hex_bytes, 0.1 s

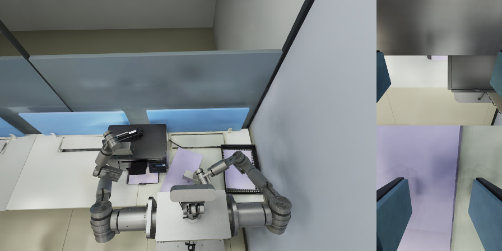R 32 1408 391, -13 99 6, 93 14 -33, 44. L -403 1145 483, -1 100 2, 100 1 3, 82. Camera 1447, 0 85 53, 100 0 0

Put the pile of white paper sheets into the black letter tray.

8117FA8187F88017F773C800800800800800800000
